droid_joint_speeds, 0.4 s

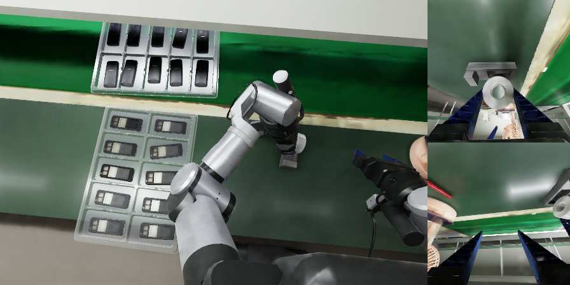R joints -78 -59 109 -141 -13 88 -142, 332 -185 141, 57 -7 -82, 13 99 0, 81. L joints -41 21 -26 -81 56 85 -28, 371 14 71, -5 -42 -91, 99 -12 0, 63. Camera 126 251 876, 26 2 -96, 9 -100 0

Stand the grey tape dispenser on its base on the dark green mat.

[-0.01, -0.15, 0.02, -0.06, 0.04, -0.08, -0.04, 0.21, 0.00, 0.00, 0.00, 0.00, 0.00, 0.00, 0.00, 0.78]
